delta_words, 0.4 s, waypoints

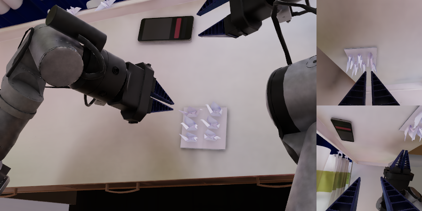R -83 529 364, -80 59 6, 0 11 -99, 44. L -186 634 243, 40 92 -6, 16 -1 99, 12. Camera 726, -29 89 35, 95 31 0

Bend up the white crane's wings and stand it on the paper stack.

R right 0 ccw 1 open 1 L left 28 up 50 away 3 tipaway 1 tipright 1 open 33
